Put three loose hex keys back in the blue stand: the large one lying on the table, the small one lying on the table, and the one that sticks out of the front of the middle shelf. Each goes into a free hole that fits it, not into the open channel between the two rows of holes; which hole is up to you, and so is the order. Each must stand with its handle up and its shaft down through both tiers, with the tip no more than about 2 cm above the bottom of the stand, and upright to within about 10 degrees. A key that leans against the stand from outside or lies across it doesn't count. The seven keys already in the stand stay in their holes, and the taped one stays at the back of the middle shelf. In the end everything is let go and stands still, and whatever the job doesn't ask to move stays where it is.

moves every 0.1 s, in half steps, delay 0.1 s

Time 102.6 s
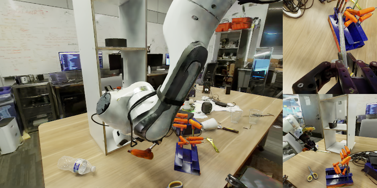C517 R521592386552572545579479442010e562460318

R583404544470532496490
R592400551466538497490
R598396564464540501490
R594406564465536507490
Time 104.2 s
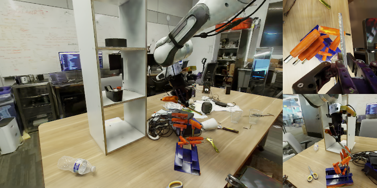C517 R560566417537592485545469416011e582456328

R555492554479524535490
R552498558478526539490
R556502561478528543490
R550508558479526546490
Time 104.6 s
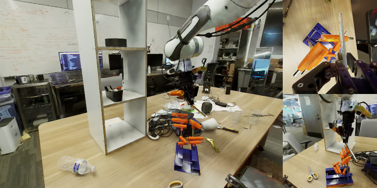C517 R570566426515595474537470412011e585459335

R543512555479526548490
R532518547479524548490
R524522542479524548490
R517528537481524550490
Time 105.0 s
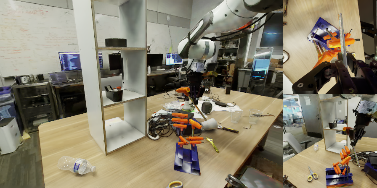C517 R576570432493594467529470409011e589463343

R513530534481524550490
R514532532482522552490
R512530532482522552490
R508530529485520550490
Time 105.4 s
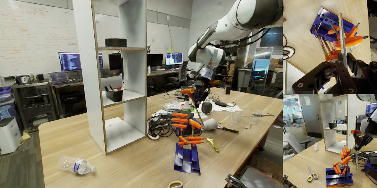C517 R580577436465585462520468408011e594471353

R502530529487518547490
R491532519490512539490
R480532511494506529490
R477516507497500522490
